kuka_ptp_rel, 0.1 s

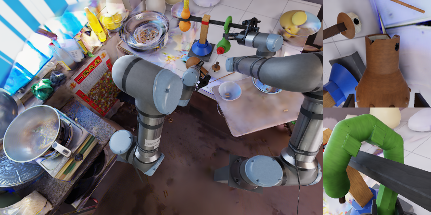R joints -76 -127 -100 15 119 6, 757 -127 203, 61 65 -45, 55 -76 -34, 24. L joints -110 -115 -127 17 102 108, 556 23 102, 71 -4 -70, -57 54 -61, 75. Camera -108 3 973, 38 19 -91, 21 -97 -11

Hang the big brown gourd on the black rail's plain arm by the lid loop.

R: PTP_REL {A1 0.19, A2 -0.56, A3 0.26, A4 1.18, A5 -0.18, A6 -0.54}
R: GRIP(0.2)
L: GRIP(75.0)
